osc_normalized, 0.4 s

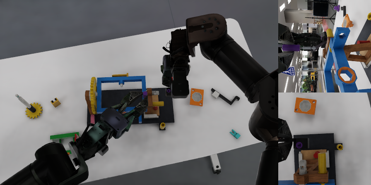R 526 -213 155, -3 1 -100, 17 99 0, 7. L 466 -101 244, 59 -76 -26, 79 61 0, 14. Camera 149 -28 1099, 36 -7 -93, -18 -98 0

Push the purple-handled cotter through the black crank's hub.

[0.010, 0.070, -0.011, -0.011, 0.004, 0.030, 1.00, 0.000, 0.000, 0.000, 0.000, 0.000, 0.000, 0.99]
